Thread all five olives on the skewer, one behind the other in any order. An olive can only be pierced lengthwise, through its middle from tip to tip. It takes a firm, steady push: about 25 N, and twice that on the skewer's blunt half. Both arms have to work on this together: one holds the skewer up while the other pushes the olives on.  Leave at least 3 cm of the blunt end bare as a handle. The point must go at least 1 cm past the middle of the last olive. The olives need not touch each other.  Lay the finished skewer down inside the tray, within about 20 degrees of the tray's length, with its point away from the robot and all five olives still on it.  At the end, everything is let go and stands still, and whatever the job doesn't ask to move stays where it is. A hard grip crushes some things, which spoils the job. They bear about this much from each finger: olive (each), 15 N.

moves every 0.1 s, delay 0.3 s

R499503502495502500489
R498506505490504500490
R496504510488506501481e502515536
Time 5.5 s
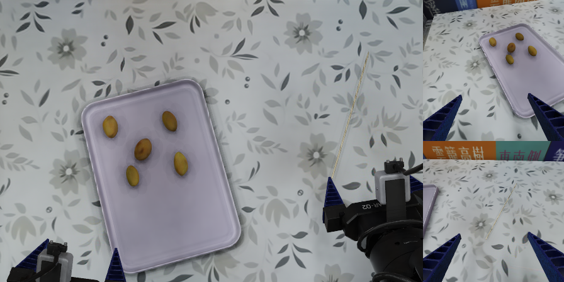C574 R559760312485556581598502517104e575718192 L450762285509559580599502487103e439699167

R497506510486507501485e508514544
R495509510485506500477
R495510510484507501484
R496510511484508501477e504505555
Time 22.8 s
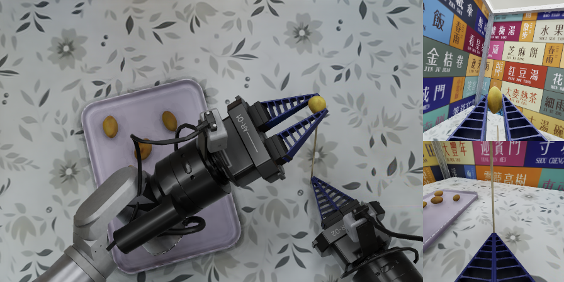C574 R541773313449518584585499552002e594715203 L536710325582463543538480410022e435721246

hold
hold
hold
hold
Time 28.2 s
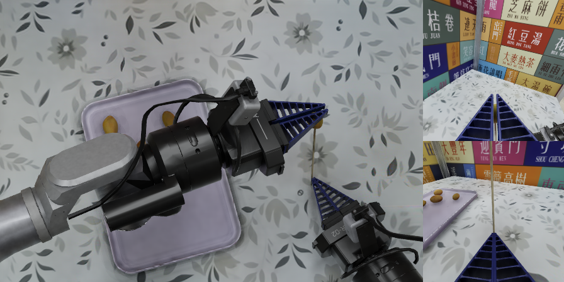C574 R542774312449519584586500552002e593715202 L538716324593506536537480409007e416696267

R498494502 L499514497497500502500
R498493503 L499513497
R498494503 L498513497
R497494502 L498513497
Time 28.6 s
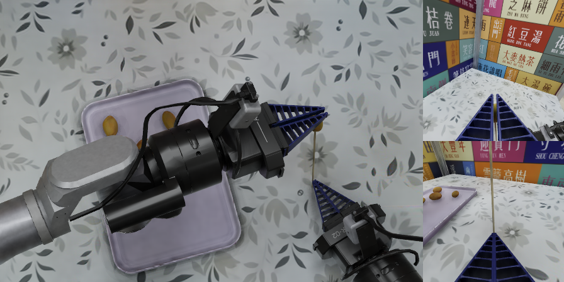C574 R542775312450521584586499552002e593715202 L538718324593507536537481409007e416697266

R498494502 L498513497
R498495502 L498514497
R498496502 L498514497
R499496502 L498514496
R499496502 L498515496499499502500
R499497502 L499515496
R499498501 L499516496
R499498501 L498516496498500502500
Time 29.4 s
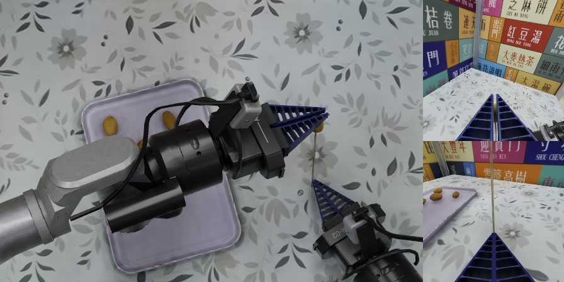C574 R542775312449520584585499552002e594715202 L538718324593507536536480409007e417697267

R499498501 L498516496498500502500
R499498501 L498516496498499502500
R499498501 L498516496498499503500
R500498501 L498516496498499503500
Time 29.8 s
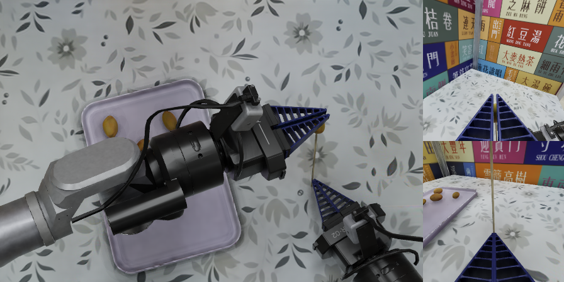C574 R542774312449520584585499552002e593715202 L539718323593506536536482409007e417698266

R500498501 L498516496498500502500
L498517496498500502500
L498517496497499503500
L497517496497499503500
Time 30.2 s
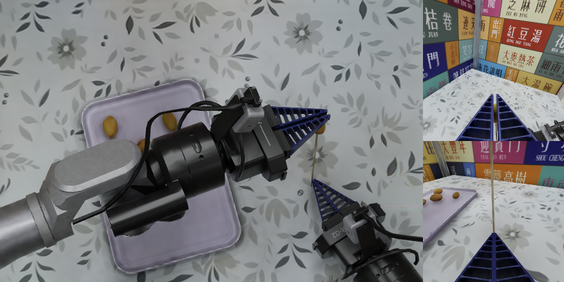C574 R542774312449520584585499552002e593715202 L539718323593506536537482409007e417698266

L498517496498499502500
L498517496498500502500
L497518496498500502500
L497518497498499503500
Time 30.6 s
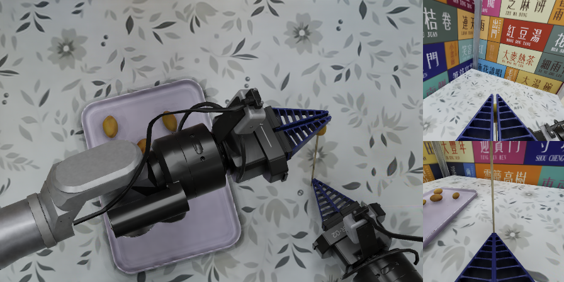C574 R542774312449520584585499552002e593715202 L539718323593506536537483409007e417698266

L497518497497499503500
L497518497497499503500
L498518496498499503500
R499502500 L497520496498499503500
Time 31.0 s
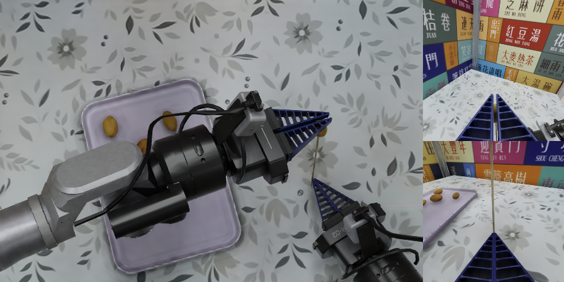C574 R542774312449520584585499552002e594715202 L540718322593506536536484408007e417699266

R499505500 L497523496497499502500
R500507500 L497525497497499502500
R500507500 L496525498497499503500
R500507500 L495525499497499503500
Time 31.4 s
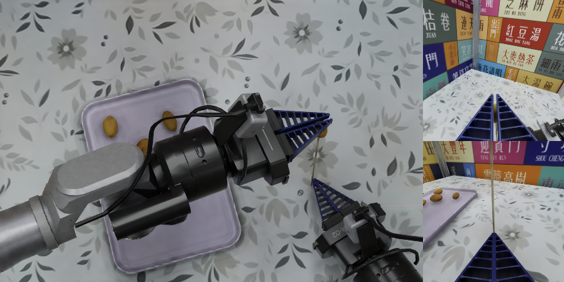C574 R542774312449519584585500552002e593715203 L540719322593506536536485408007e418699265

R500508500 L495526498497499503500
R501509499 L495527498497499503500
R501508500 L496527498497499503500
R501506500 L496525498497498503500
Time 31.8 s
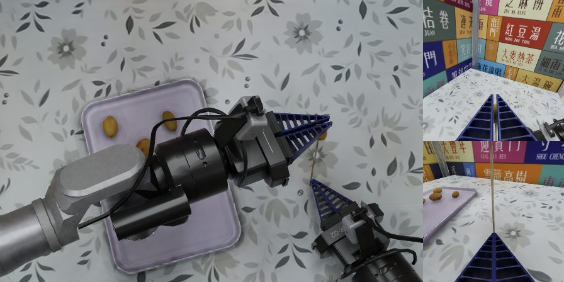C574 R541776312449519584585500552002e592716203 L540722322593506536536484408007e419701264

R500504500 L495524498497498503500
R500504499 L494525498497498504500
R500504499 L494526498497498504500
R501504499 L494526497496499504500
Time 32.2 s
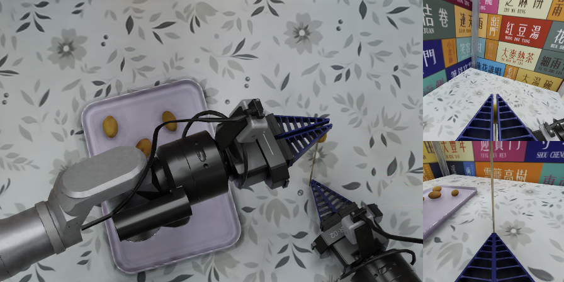C574 R541778313449519584585500552002e591717204 L541723322593505535536484408007e419702264

R501504499 L494526497496499504500
R501504499 L493527498497498504500
R501504499 L493527498497498504500
R501504499 L493528497496498504500
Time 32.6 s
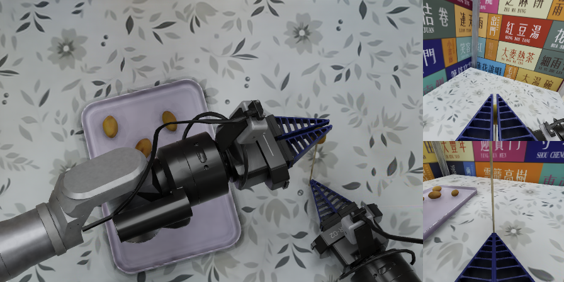C574 R541778313449519584585500552002e591717204 L541724321593505535536484408007e420703263

R501504499 L493528497496498504500
R503509496497500499498 L497515498498499502500
R505515493496501498499 L499507499
R505515494496501498499 L499504499
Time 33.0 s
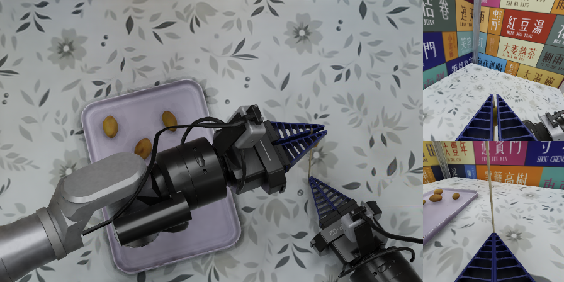C574 R541776314448517584585499553002e591717205 L540729321593508536537483409007e420704262

R504513494497501498499 L500503499
R504509495 L500502500
R502506496 L500502500
R501503498
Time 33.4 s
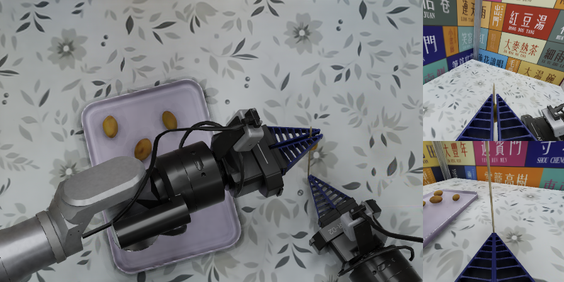C574 R540776314448516584585500553002e591717205 L539733320592511537538482409007e419704261

R500503499 L501501499
hold
L501501499
hold
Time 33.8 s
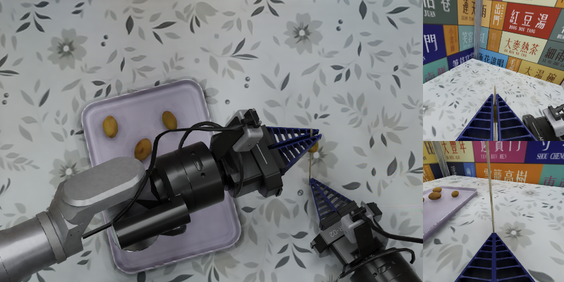C574 R541777313449518584585500552002e591717204 L539734321592511537539482410007e420705261

L500501499
hold
L500501500
L501498501
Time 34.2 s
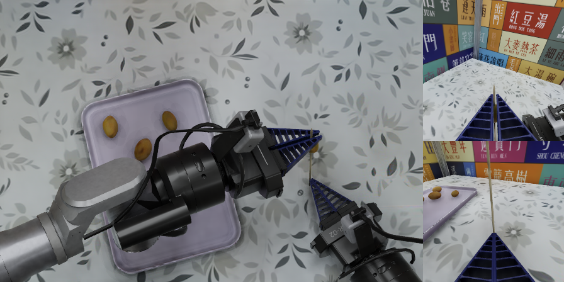C574 R541778313449518584585499552002e591717204 L539734320592511537539482409007e420705261

L502495501501501499500
L502494501
L501496501
L500498500
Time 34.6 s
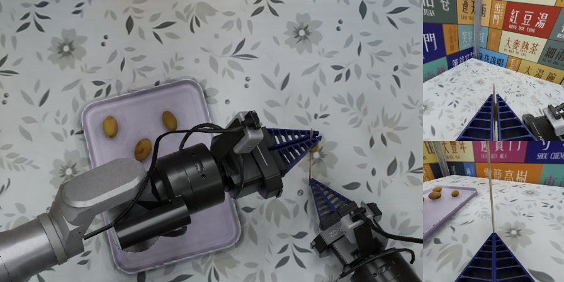C574 R541778313449518584585499552002e591717204 L539734320592511537538482409007e420705261

L500498500
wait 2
L501502500
L502507499
L502510498
L502511498501500500500
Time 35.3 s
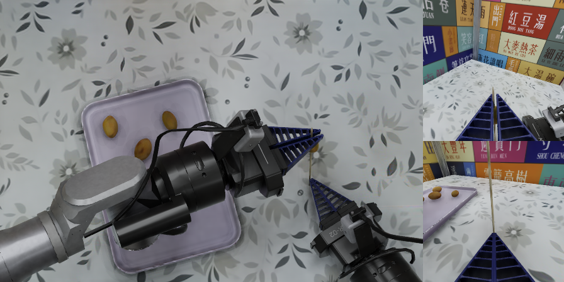C574 R541778313449518584585499552002e591717205 L539733321593510536538483409007e420705261

L502511499
L501515498
L500518497499500500500
L500518497
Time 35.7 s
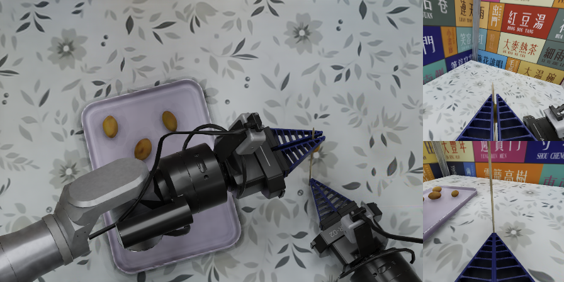C574 R541778313449518584585499552002e591717205 L540735320593508536537484409007e422707260

L501515498
L501513499501499500500
L501515498
L500511499
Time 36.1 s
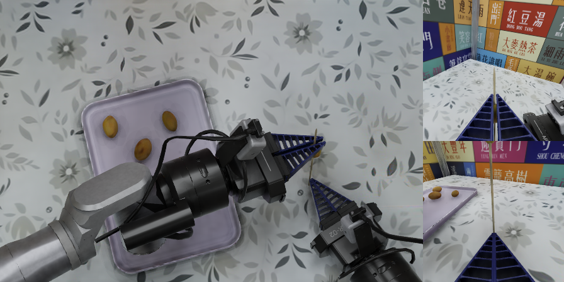C574 R541778313449518584585499552002e591717205 L541740320593507536537483408007e425710258

L498515498
L497518497
L497522496498500503500
L496525496498499504500
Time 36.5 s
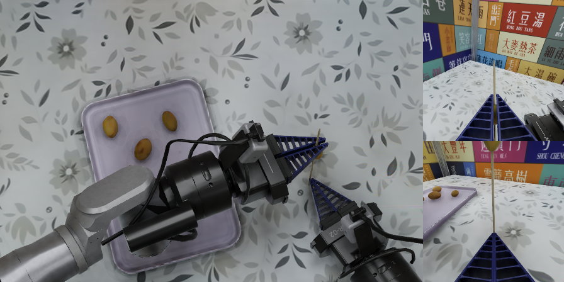C574 R541778313449518584585499552002e591717205 L542741319593505536536484408007e427712257

L495528495497499505500
L497521496498499503500
L497524495498499504500
L496523495498499504500
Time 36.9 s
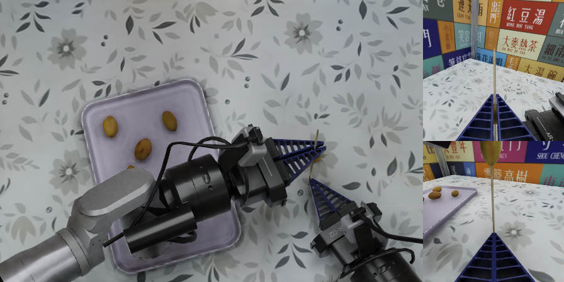C574 R541778313449518584585499552002e591717205 L542744319593506536537484408007e428713256

L497520496498500503500
L496522495498500503500
L495524495498499504500
L494526495498499505500
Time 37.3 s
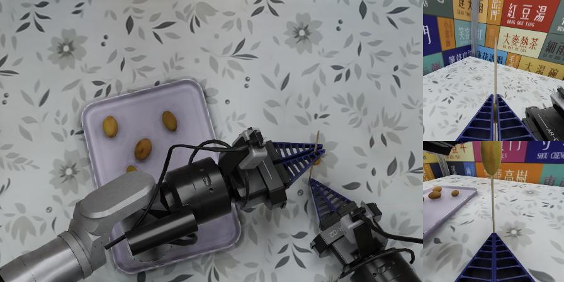C574 R541778313449518584585499552002e591717205 L542747319593507536537484409007e428714255

L494528495497499505500
L494527495497499505500
L500500500500500500500
hold
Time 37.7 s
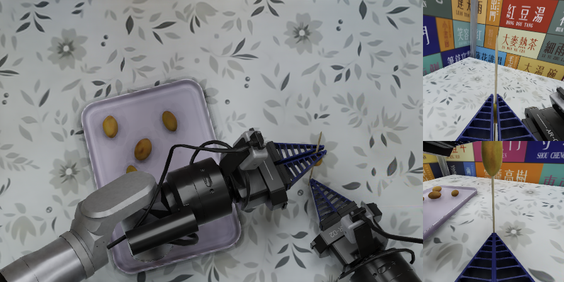C574 R541778313449518584585499552002e591717205 L542747318593506536536484408007e429715255

L499503499
L499504499
L497507500506500505500
L495511502513500509500
L494513501515500509500
L494516500514499509500
L494519499507499507500
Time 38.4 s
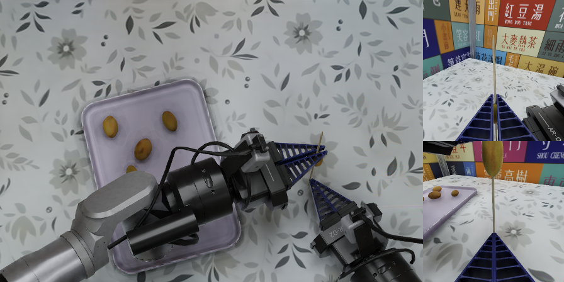C574 R541778313449518584585499552002e591717205 L543747318593506535536492407007e430715255

L493521498500498505500
L493524498498498505500
L492526497497498505500
L491528497497498506500
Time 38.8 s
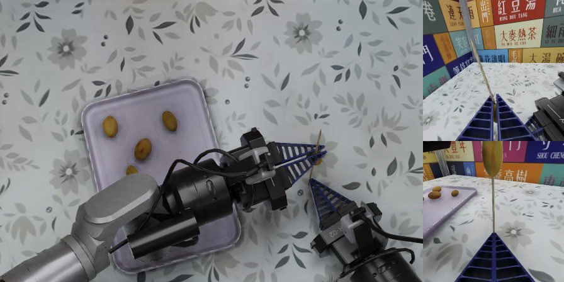C574 R541778313449518584585499552002e591717205 L542747318593506535535510407007e430716253

L491530496497498506500
L491531496497498506500
L491532496497498506500
L490533495497498506500
L489534495497498507500
L489535495497498507500
L489535495496498507500
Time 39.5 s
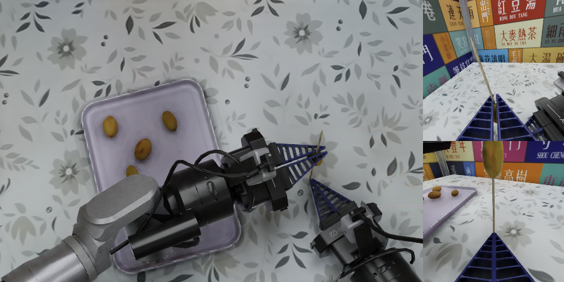C574 R541778313449518584585499552002e591717205 L543747318593506536535510407006e430716253

L489535495496498507500
L488536495496498507500
L488536495497498507500
L489536496497498507500
L489536496496498507500
L488536496496498507500
L488536496496498508500
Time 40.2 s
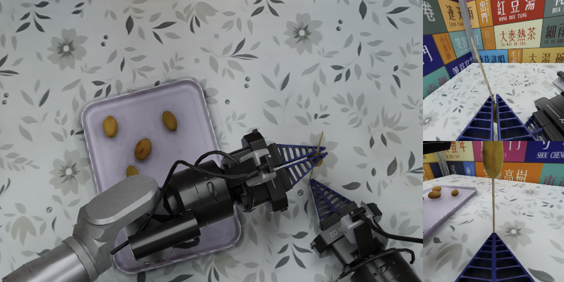C574 R541778313449518584585499552002e591717205 L543747318593505535535510407006e431716253

L488536496497497508500
L488536496497497508500
L488536496497497507500
L488536497496498507500
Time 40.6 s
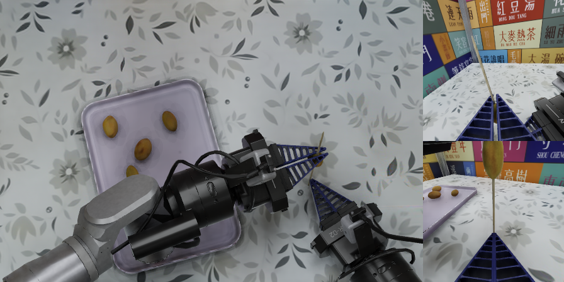C574 R541778313449518584585499552002e591717205 L543748318594505535534510407006e431716253

L488537496496498508500
L488537497497498508500
L488537497497497508500
L488537497497497508500
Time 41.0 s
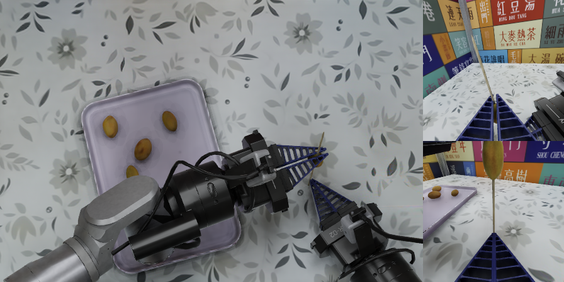C574 R541778313449518584585499552002e591717205 L543748317594505535534509407006e431717253

L487537497496497508500
L487537496496497508500
L487537496497498508500
L487537496497498508500
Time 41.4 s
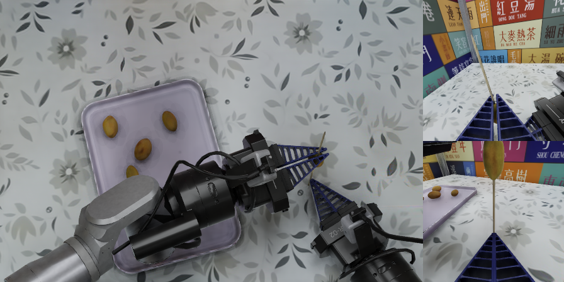C574 R541778313449518584585499552002e591717204 L543748317594505535534510407006e431717253

L487538496496497508500
L487538497496497508500
L487538497497498508500
L487538496497498508500
L487538496497497508500
L487538497496497508500
L487538497496497508500
L487538497496497508500
L487539497496497508500
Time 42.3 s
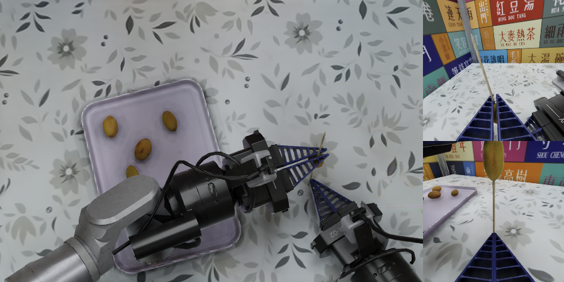C574 R541778313449518584585499552002e591717204 L543748317594504535534510407006e431717253

L487539497496497508500
L487539496496497508500
L486539496497497508500
L486539497497497508500
L486539497496498508500
L486539496496498508500
L486539497496497508500
L486539497496497508500
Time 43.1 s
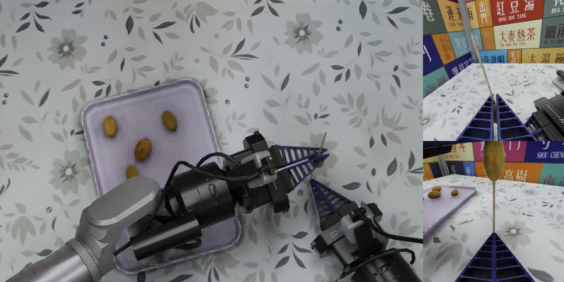C574 R541778313449518584585499552002e591717204 L544748317594504535534510407006e432717252

L486539497496497508500
L486539497496497508500
L486539496496497508500
L486539496496497508500
L486540497496497508500
L486540497497497508500
L486540496496497509500
L486540496496497509500
L486540496496497509500
L486540496497498509500
